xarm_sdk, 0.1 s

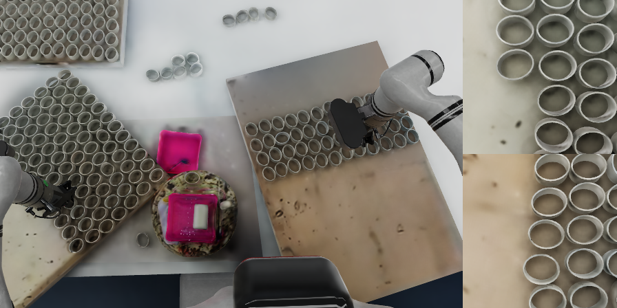R 390 -234 54, 0 1 -100, 96 26 0, 0. L 256 427 53, 0 0 -100, 68 -74 0, 0. Camera 125 62 973, 24 -1 -97, -4 -100 0
right.set_servo_cartesian([389.6, -234.2, 54.4, 179.9, -0.3, 105.3])
right.set_gripper_position(0)
left.set_servo_cartesian([256.3, 426.7, 52.9, 180.0, 0.0, 42.5])
left.set_gripper_position(0)

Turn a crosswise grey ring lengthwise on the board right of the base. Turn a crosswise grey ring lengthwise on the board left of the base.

right.set_servo_cartesian([388.7, -234.6, 49.7, 180.0, 0.0, 105.2])
right.set_gripper_position(30)
left.set_servo_cartesian([256.3, 425.9, 48.5, 179.9, 0.0, 42.5])
left.set_gripper_position(30)
